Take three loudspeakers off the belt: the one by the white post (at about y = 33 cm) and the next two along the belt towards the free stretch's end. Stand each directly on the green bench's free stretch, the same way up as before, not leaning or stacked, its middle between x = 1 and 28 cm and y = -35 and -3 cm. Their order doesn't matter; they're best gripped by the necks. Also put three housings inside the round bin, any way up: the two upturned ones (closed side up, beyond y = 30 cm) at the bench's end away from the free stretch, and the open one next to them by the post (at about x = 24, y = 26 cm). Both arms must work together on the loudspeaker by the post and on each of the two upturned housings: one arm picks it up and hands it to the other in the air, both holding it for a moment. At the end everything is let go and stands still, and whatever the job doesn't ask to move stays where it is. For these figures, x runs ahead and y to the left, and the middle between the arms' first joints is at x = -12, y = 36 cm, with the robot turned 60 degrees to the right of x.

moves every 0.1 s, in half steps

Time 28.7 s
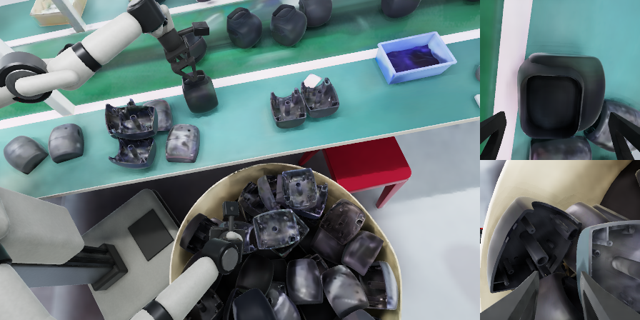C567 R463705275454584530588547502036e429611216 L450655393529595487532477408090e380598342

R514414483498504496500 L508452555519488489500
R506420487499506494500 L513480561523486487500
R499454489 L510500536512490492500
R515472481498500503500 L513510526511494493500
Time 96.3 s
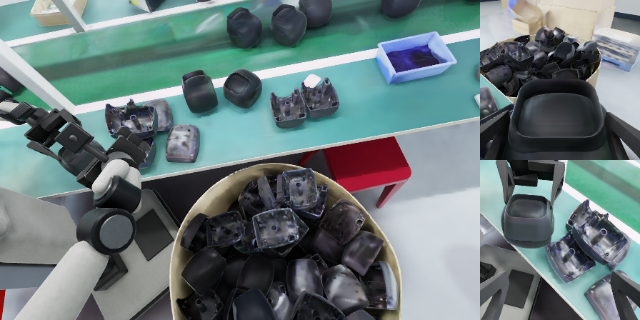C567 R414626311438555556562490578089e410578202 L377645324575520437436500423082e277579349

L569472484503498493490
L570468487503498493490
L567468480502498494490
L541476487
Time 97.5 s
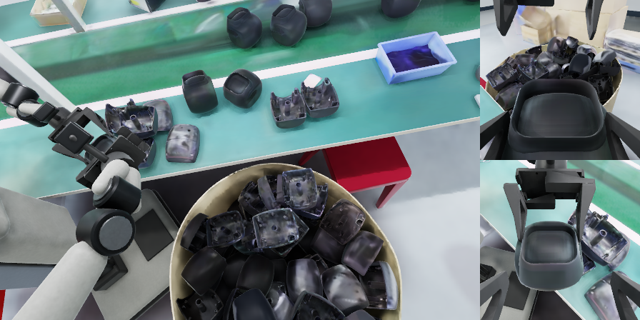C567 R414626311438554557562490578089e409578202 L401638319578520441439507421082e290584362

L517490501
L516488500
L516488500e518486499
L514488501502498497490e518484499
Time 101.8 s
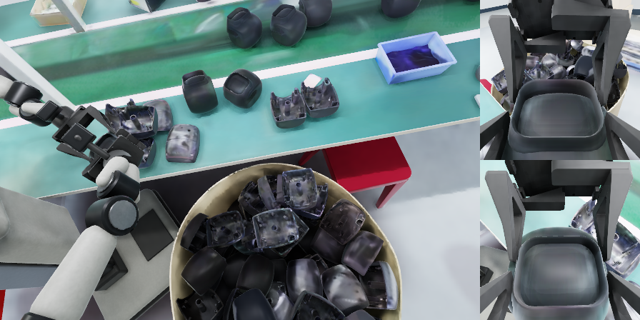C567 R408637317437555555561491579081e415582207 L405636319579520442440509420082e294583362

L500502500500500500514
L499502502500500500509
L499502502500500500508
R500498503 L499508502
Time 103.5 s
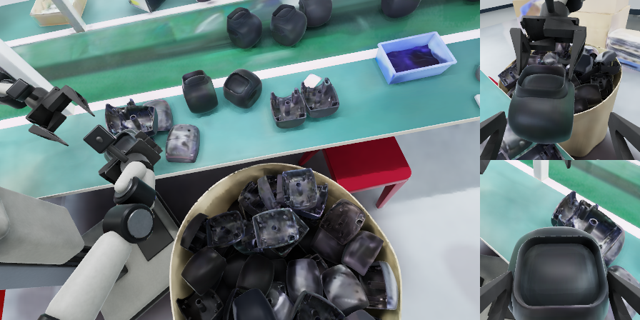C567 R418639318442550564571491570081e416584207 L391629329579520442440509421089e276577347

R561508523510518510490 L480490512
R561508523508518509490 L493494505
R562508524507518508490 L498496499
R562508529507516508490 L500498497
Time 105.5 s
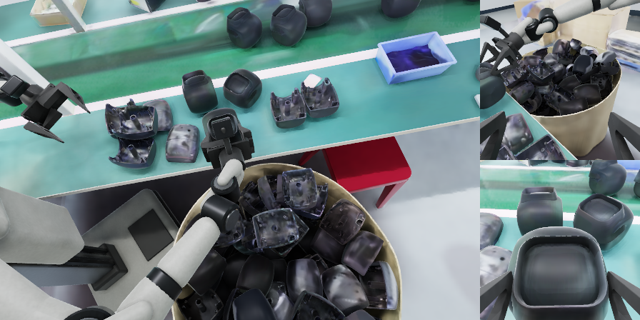C567 R475654338477533592597501524081e433610226 L389628330579519442440509420089e274577345

R515498517
R518496517501502498490
R512496514
R507496513503500500490e504516508
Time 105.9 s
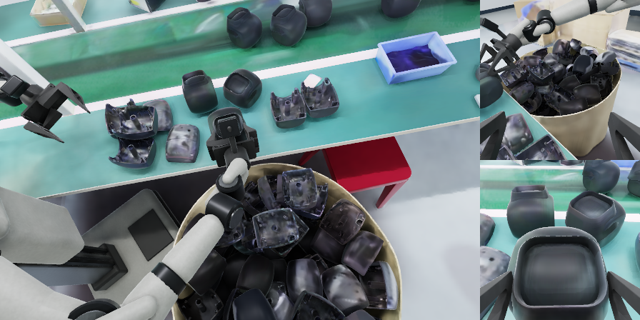C567 R479655339479533592598502522081e434612228 L389628330579519442440509420089e274577345

R507492513e502516507
R506496512500500500490
R503498512500500500490
R504494514
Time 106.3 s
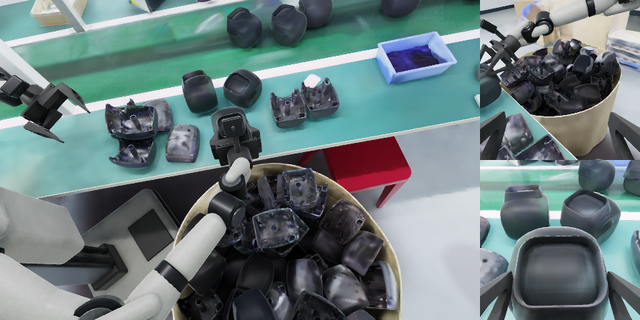C567 R481657340480533592598503520081e434614229 L389628330579519442440509420089e274577345

R504490511
R500488510
R498488509
R498488509
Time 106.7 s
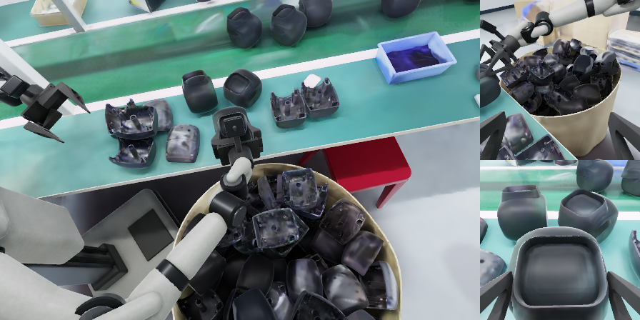C567 R481657340481533593598502519081e434614230 L389628330579519442440509420089e274577345

R498488509
R498492506
R499494504
R500494503
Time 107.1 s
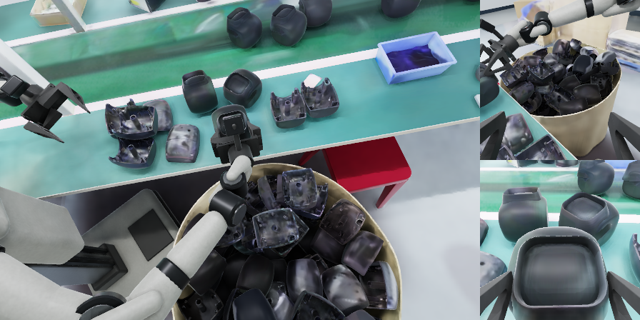C567 R481656341480532593598502520081e434615230 L389628330579519442440509420089e274577345

R502494501
R500496500
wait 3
R500516500500504500490
R502528501
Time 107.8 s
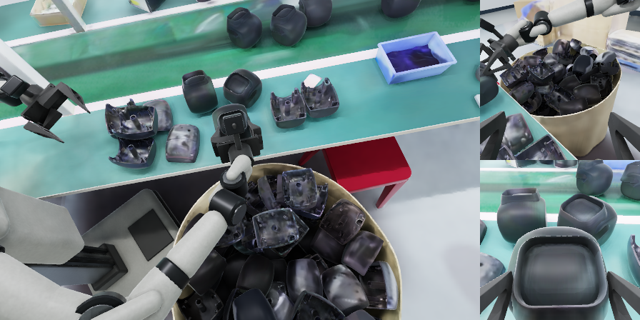C567 R482656341481532593598501520081e434615230 L389628330579519442440509420089e274577345

R498534499
R496536499499502502490
R496532499
R497526500
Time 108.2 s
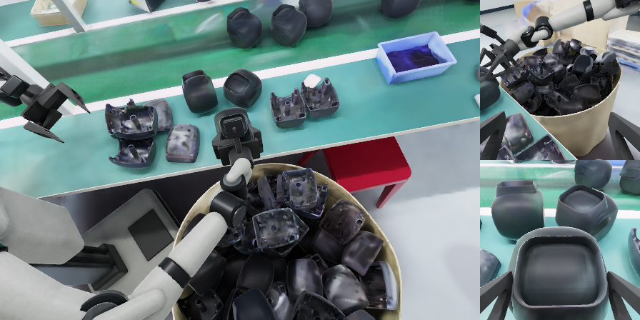C567 R482660341482532593598500518081e434617231 L389628330579519442440509420089e274577345

R496526499
R496522499
R496520499
R497520500
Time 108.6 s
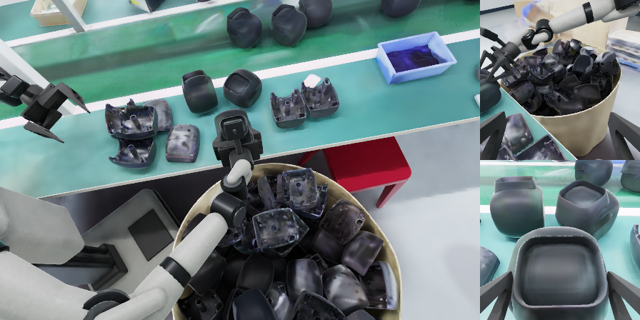C567 R482662341482532593598500518081e434618231 L389628330579519442440509420089e274577345

R497524500
R496522499
R496514499
R496510499
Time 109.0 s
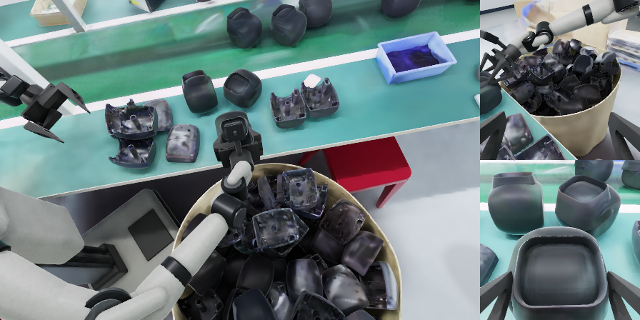C567 R482664341482532593598501518081e434619232 L389628330579519442440509420089e274577345

R497508500
R497508500
R497508498
R497506498
R498504499
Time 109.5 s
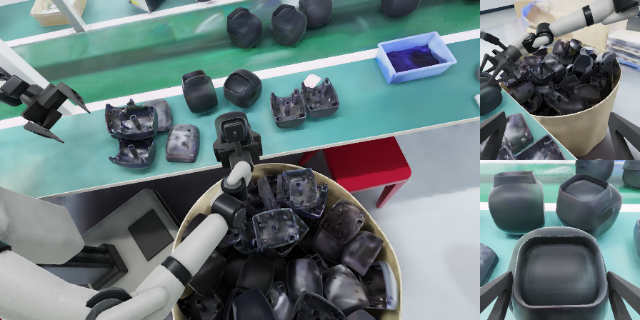C567 R481665341482532593598501518081e434619232 L389628330579519442440509420089e274577345

hold
hold
R500502500500500500514
R500502500500500500510
R500502500500502500509
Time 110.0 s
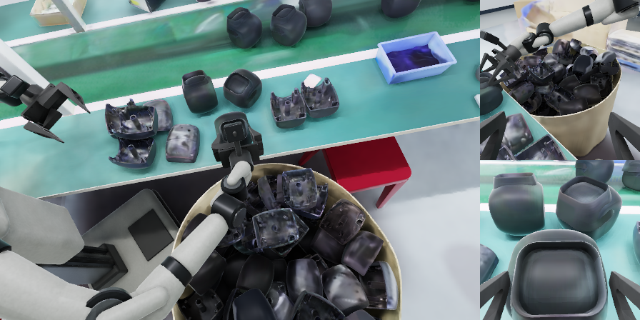C567 R481664342483531593598500518088e434619232 L389628330579519442440509420089e274577345

R500506497
R500506497
R501506496
R501506496
R502504497
R502502497
R502484484
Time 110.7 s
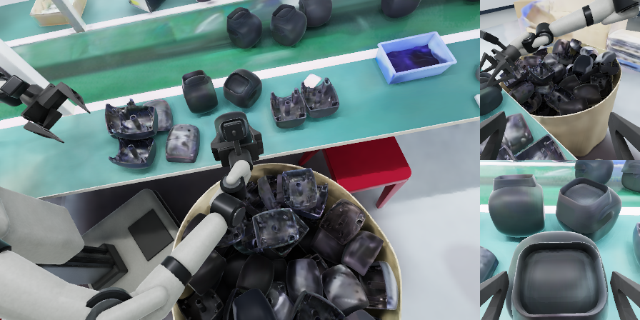C567 R481664342483531593598501518089e434618231 L389628330579519442440509420089e274577345

R507466469
R513442452
R512426446
R514422444
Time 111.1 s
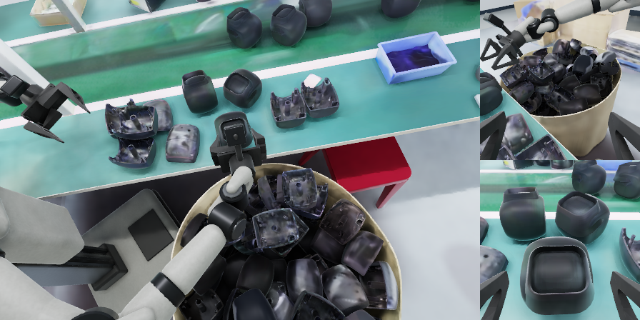C567 R483652333483531594599501517089e432611224 L389628330579519442440509420089e274577345

R514426444
R506456467
R503484487
R496498502e501510498
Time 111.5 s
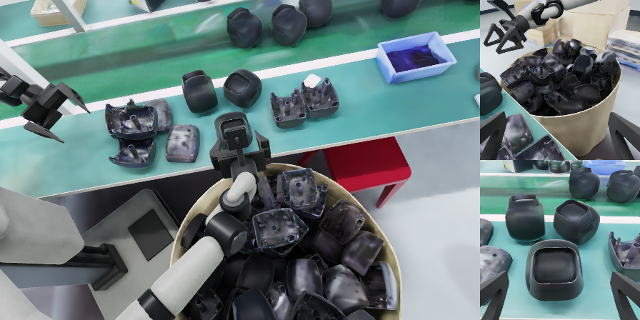C567 R485644327484532594599500517089e431605220 L389628330579519442440509420089e274577345

R495500503e501510498
R494504501
R498506499
hold
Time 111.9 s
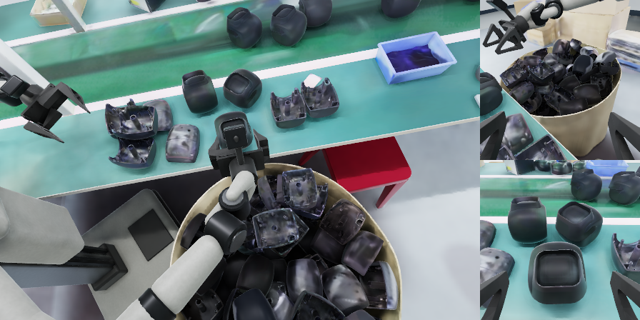C567 R484644328483531594598501517089e431606220 L389628330579519442440509420089e274577345

hold
hold
hold
hold
hold
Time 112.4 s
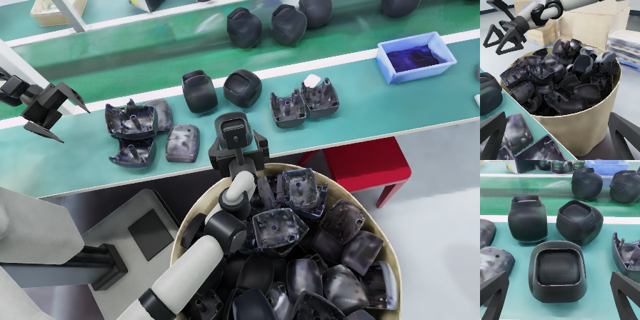C567 R484645327483531593598501518089e431606220 L389628330579519442440509420089e274577345

hold
hold
hold
hold
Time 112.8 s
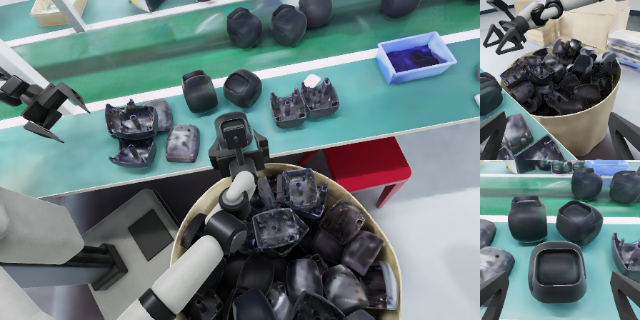C567 R484644327483531593598500518089e431606220 L389628330579519442440509420089e274577345

hold
hold
hold
hold
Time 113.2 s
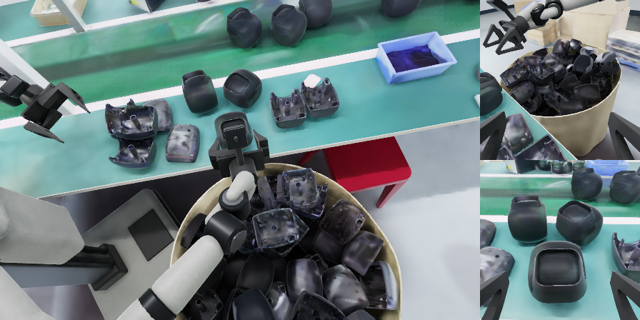C567 R484644327483531593598500518089e431606220 L389628330579519442440509420089e274577345

done
